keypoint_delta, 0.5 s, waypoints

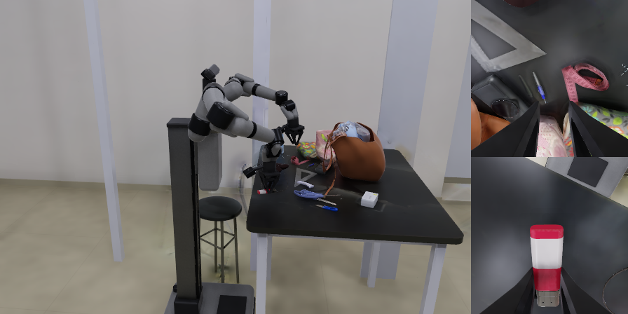R 140 737 1613, 0 100 0, -29 0 96, 22. L 303 657 2017, 15 99 8, -50 0 87, 26. Base. Camera 796, 0 34 94, 100 0 0

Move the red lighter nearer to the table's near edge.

R526505398489501518513501478 L500500500502500496498500504 B500500500
